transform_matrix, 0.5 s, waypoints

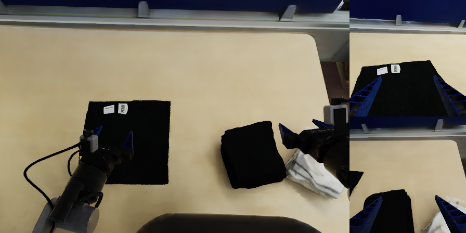R 428 -314 230, 78 22 -58, 20 -98 -10, 100. L 430 211 123, 94 -22 -26, -19 -97 13, 102. Camera 137 14 889, 41 2 -91, 4 -100 0
right matrix: 0.590 0.196 0.784 0.428 0.039 -0.976 0.215 -0.314 0.807 -0.097 -0.583 0.230; gripper: 0.100
left matrix: 0.281 -0.189 0.941 0.430 0.069 -0.974 -0.216 0.211 0.957 0.125 -0.260 0.123; gripper: 0.102

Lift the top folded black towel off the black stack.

right matrix: 0.616 -0.028 0.787 0.395 -0.314 -0.925 0.213 -0.301 0.722 -0.378 -0.579 0.216; gripper: 0.074
left matrix: 0.335 -0.301 0.893 0.411 0.331 -0.849 -0.411 0.175 0.882 0.434 -0.185 0.163; gripper: 0.092
